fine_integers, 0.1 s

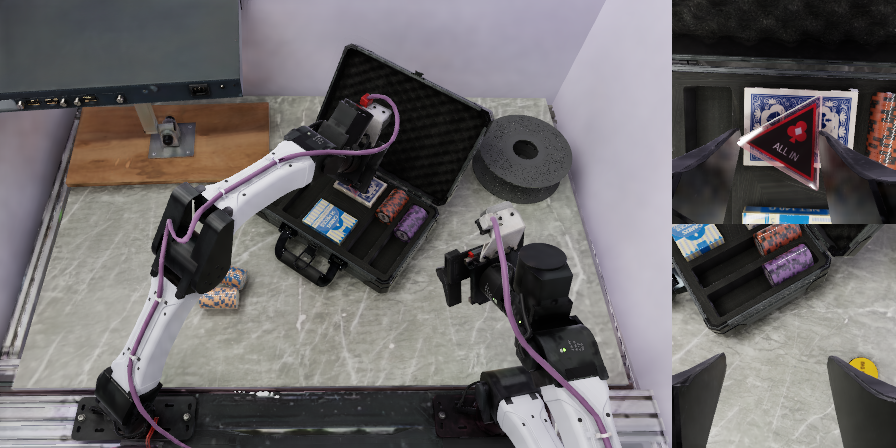R 205 -240 189, 83 34 -44, 38 -93 0, 76. L 457 -74 90, 55 -37 -75, -56 -83 0, 61. Camera -180 -10 958, 51 -3 -86, -1 -100 2
20532,-24040,18886,-24577,-4780,-15340,7644,45710,-7401,9006,26408,-8081,10045,6058

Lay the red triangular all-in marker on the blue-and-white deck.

20532,-24040,18886,-24556,-4783,-15364,7666,45667,-8241,10546,25932,-8125,10505,4624
